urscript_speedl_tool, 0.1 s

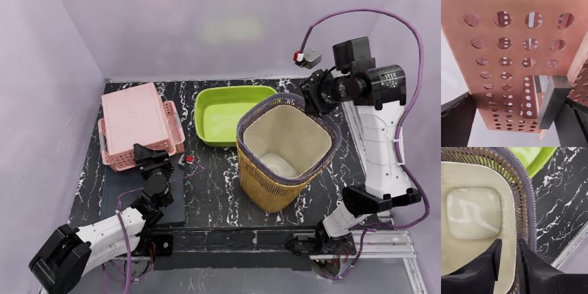R 234 583 473, -34 77 54, 77 -11 63, 19. L -275 770 439, -31 1 95, 1 100 0, 82. Camera 951, -2 86 51, 100 2 0

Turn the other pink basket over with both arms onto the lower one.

speedl(in_tool([0.000, 0.000, 0.000, 0.00, 0.00, 0.00]), a=5) # right
rq_move(205) # right
speedl(in_tool([-0.006, 0.028, 0.003, 0.00, 0.00, 0.00]), a=5) # left
rq_move(139) # left
